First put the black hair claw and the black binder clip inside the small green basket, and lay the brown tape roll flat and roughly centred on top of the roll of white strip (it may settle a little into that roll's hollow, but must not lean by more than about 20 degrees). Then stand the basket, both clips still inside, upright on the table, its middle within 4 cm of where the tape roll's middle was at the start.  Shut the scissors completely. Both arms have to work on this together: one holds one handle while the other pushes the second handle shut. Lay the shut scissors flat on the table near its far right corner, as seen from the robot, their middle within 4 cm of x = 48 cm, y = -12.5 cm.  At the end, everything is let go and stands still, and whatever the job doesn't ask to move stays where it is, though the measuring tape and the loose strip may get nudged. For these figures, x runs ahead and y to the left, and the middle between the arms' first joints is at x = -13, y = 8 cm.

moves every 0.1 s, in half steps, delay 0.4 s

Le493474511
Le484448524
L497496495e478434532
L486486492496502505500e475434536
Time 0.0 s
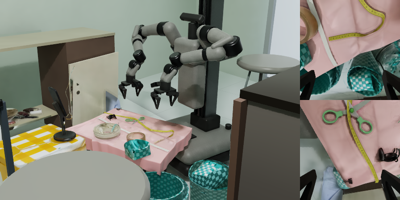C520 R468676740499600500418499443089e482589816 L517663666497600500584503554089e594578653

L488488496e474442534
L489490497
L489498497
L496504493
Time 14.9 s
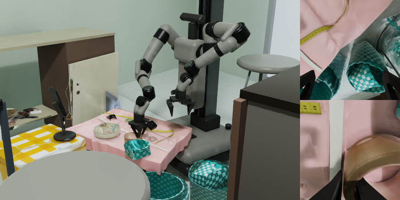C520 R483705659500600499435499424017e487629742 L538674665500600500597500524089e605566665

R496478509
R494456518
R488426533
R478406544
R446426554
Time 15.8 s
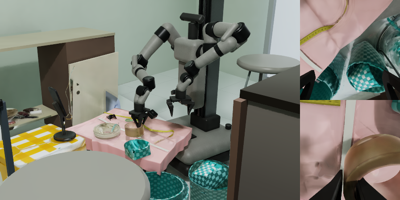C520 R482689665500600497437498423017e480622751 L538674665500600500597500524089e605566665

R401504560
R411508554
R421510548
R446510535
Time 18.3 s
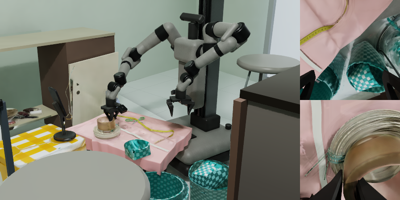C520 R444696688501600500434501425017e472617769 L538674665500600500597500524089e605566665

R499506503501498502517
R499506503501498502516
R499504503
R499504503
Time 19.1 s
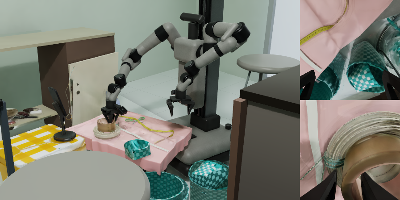C520 R444697687500600499435500424032e473618768 L538674665500600500597500524089e605567665

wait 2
R500472500 L476504515500502500500
R500446500 L453510531
R499408503 L419518559501514502500
R494384509 L403524575502524499500
R481378523502504499500 L393526582502532499493
R471380534500506500500 L395526578502534499493
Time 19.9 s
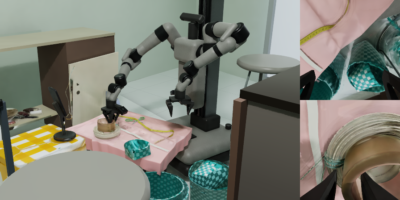C520 R445691687500600499436499423032e472614770 L531675668500600499597500523089e596568661

R457388552501508502500e497414544 L398528579501536497491
R454398563502508499500e501412548 L397526577501540497500
R444408574501506502500 L394526579500544500492
R441420583500508500500 L396526580502546499495
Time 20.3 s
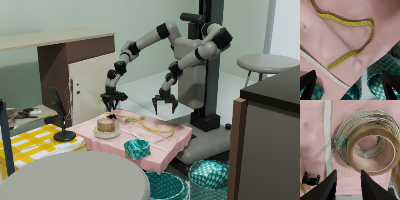C520 R442672690500600499436499423032e470604775 L513679681499600500600501505082e577573657

R440436590501508497500 L397526584502546499492
R438444594502508499500e517448551 L395524581500546500495
R435452596502506499500e518452545 L396524582500544500491
R428456598500508500500 L397526584502544499494
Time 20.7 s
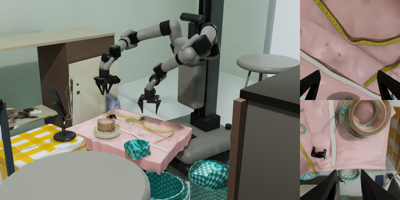C520 R432654702499600499432498426032e471591784 L492684695500600500597500478072e555582659

R437474588499508498500 L398526586502542499492
R449488578501506497500 L399526585502540499500
R468500555 L399528588502536499494
R479502539e508486505 L399528588502532499500
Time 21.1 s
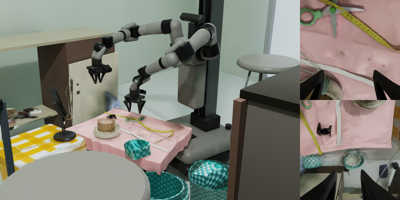C520 R417643722498600499430498429032e474583794 L467689710500600499585500447060e534593670

R491500520e505484497 L415528583502526499500
R499496505 L429524579502518499500
R503492493 L451518562502510499500
R505494492 L471512553503506498500
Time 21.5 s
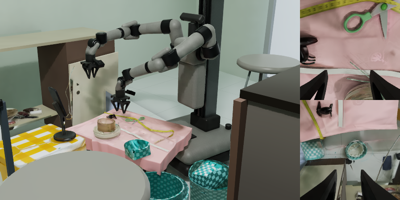C520 R410643733499600500429499430032e475582798 L448693722500600499572499431053e522602686

R505496492 L488506538503506498500
R503496493e503490493 L504510518e499518498
R501496495 L509510504
R501496497
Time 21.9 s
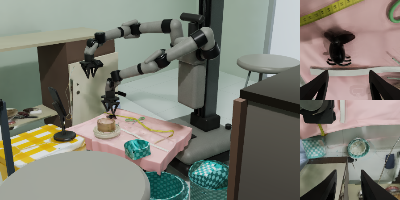C520 R409643735499600500428500431032e475580798 L435696732499600499567500426053e513608706

hold
hold
hold
L504514502
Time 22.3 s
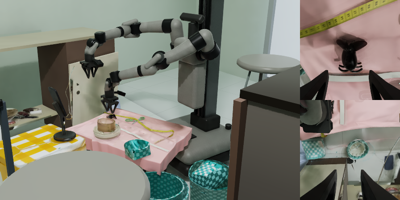C520 R410643734499600499428499430032e476580797 L436698734501600500567500425053e513611708

L508528505500504500500
L508538505e509552485
L507538503e511560487
L505538501
L507536503
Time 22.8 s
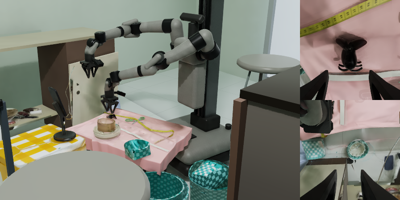C520 R410643734500600499428499430032e476580797 L436699734500600499565499424053e513613707

L505522509
L506514513
L500504507503500501495e506522499
L499500505503500501495e506518499
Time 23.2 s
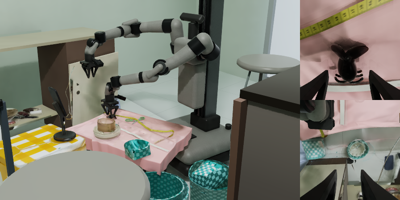C520 R410643734500600499428499430032e476579797 L436706732500600498566499425053e514621706

L502504503502500499490
L507508500499500498490
L507506500499500498490
L504502502502500499490
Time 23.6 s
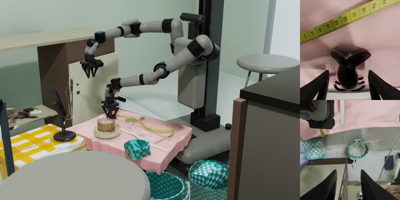C520 R410643734500600499428499431032e476579797 L436706734499600500565500424047e515624706

L497500495500498500490
L499502498500498500490
L502502503500500500490
L501500506500500500490
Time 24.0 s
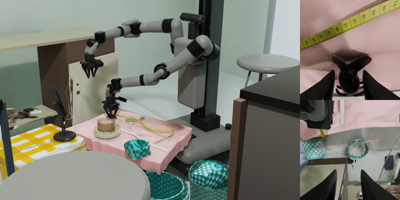C520 R410643734500600499428499431032e476579797 L437707734500600500564500424033e515625706

L498500501500498500495
L499500498500500500495
L500500500500500500495
L500500500500500500505
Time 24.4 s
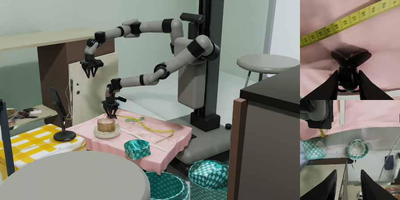C520 R410643734500600499428499431032e476579797 L437707734500600500565500424025e515625706

hold
hold
L502472499
L502444499
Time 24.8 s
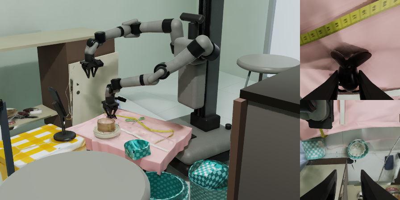C520 R410643734500600499428499431032e476579797 L437707734500600500565500424025e515625705

L506414459497496502500
L515404428497494502500
L538432390496492498500
L545454370495488499500
L551470368496488498500e554452392
L551474373496490498500e551432403
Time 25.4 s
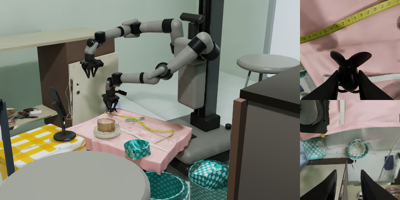C520 R410643734500600499428499431032e476579797 L439691733499600502564502424025e520623694

L543470366497490502500
L541472372499488503500
L548484375500488500500e559448439
L549488376500490500500e555444448
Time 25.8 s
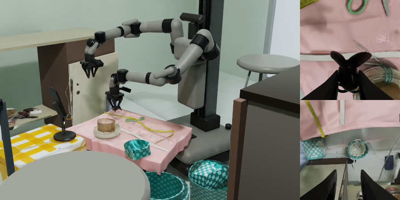C520 R410643734500600499428499431032e476579797 L450684706501600500570499428025e531618672

L548486375498492501500
L548490375498492501500
L549496381501492502500
L547498382501492502500
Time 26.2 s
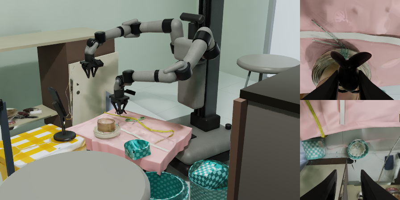C520 R410643734500600499428499431032e476579797 L458681685501600500575499433025e541611661

L548504379501490502500
L550512378500490500500
L549520381500492500500e518490491
L551526384500494500500e509498495
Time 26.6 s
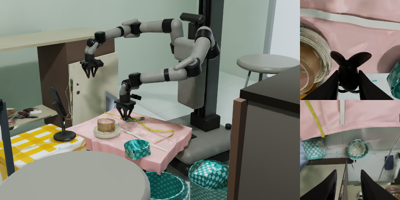C520 R410643734500600499428499431032e476579797 L468681659501600500578499438025e551605654

L545528400497496499500
L531526416498496501500
L521530450
L513532476
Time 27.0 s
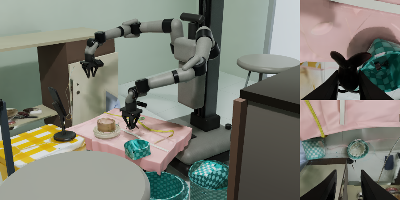C520 R410643734500600499428499431032e476579797 L477685638501600500581499442025e555604651

L502518496
L495504503
L497498502
L498496501
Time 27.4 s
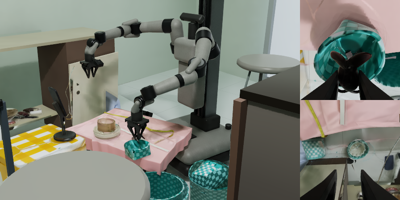C520 R410643734500600499428499431032e476579797 L483690624501600498583498444025e554606651

L497498499
hold
L498518497
L497536495
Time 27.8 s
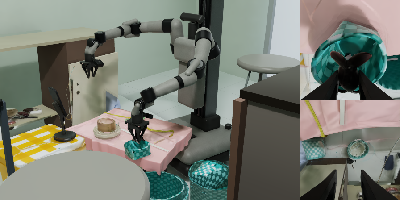C520 R410643734500600499428499431032e476579797 L483690624501600499583499444025e553608652

L500552500
L501556509
L498546508
L499536505
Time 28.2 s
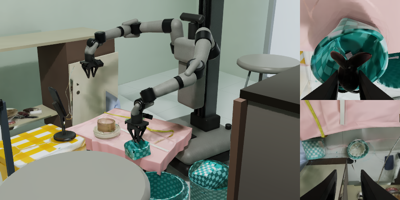C520 R410643734500600499428499431032e476579797 L482692622500600498583499444025e552609653

L500524504
L500516504
L499508503502500499514
L499504503502498499512
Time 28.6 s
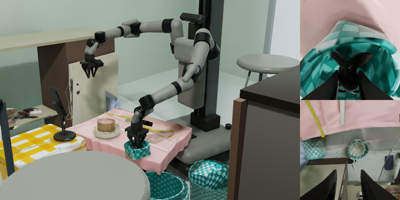C520 R410643734500600499428499431032e476579797 L482701622500600498582499443025e548614655

L500502504501500502509
hold
hold
hold
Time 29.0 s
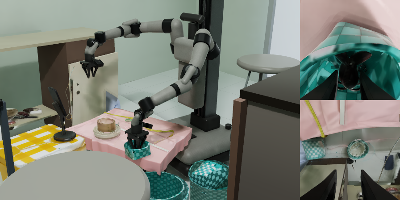C520 R410643734500600499428499431032e476579797 L482703623501600499583499444036e547616655

hold
hold
hold
hold
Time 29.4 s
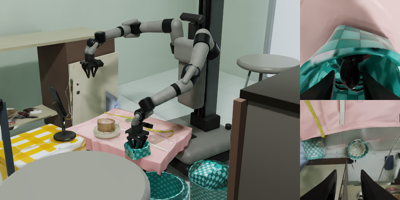C520 R410643734500600499428499431032e476579797 L482703623501600499582499443036e548616655

hold
hold
hold
L500478500
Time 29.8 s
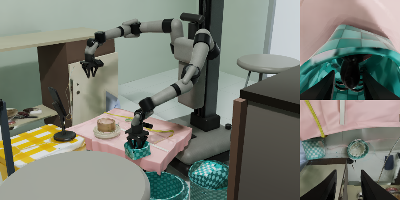C520 R410643734500600499428499431032e476579797 L482703623500600499582499443036e548615655

L502458499
L518430475497510499500
L531414455496516500500
L546438449496522498500
L548466452499524498500
L536500471501516497500
L527522486501508497500
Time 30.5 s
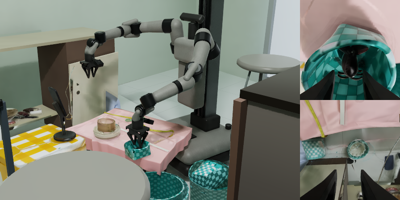C520 R410643734500600499428499431032e476579797 L486691620500600499578500437036e552611653

L513522499
L505508501
hold
L498494501
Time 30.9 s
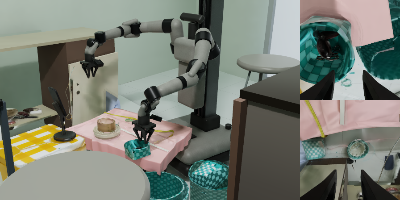C520 R410643734500600499428499431032e476579797 L492691614500600499572499431036e553609651

L500494500
L501494497
hold
hold
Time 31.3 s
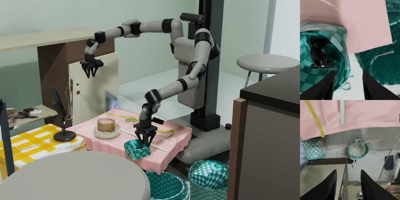C520 R410643734500600499428499431032e476579797 L492692614500600499572499430036e554611651

hold
hold
L499512498
L500524500
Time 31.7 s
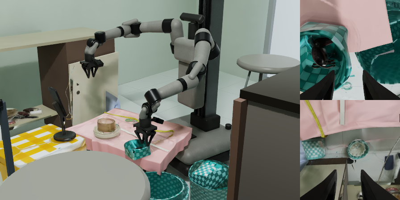C520 R410643734500600499428499431032e476579797 L492691614500600499571499430036e554611651

L500536507
L504542510
L501536506
L501530506e483506510
L500522507e484498508
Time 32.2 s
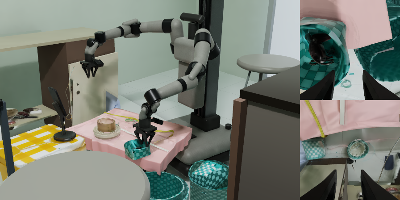C520 R410643734500600499428499431032e476579797 L492694613500600498571498429036e553612652

L499514503
L492502498499500503494
L493500497499498503494
L497502499500498500488
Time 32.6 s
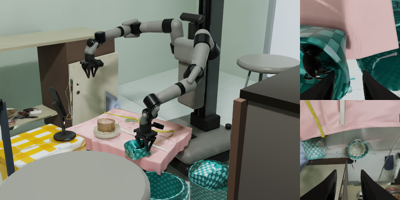C520 R410643734500600499428499431032e476579797 L493700615502600500570499429036e551615653

L498504501500498500488
L497502502501500502488
L498502501500500500489
L498502501500500500491
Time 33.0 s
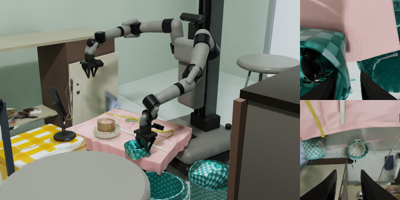C520 R410643734500600499428499431032e476579797 L492700614501600500571499429024e550615653

L500500500500500500493
L501500497500500500494
L503502498500500500494
L504504502500500500495
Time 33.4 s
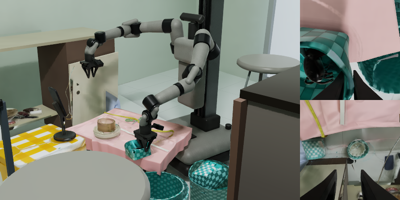C520 R410643734500600499428499431032e476579797 L492700614501600500571500429011e549615654

L505506504502500499504
L504504500
L503504501
L504504502
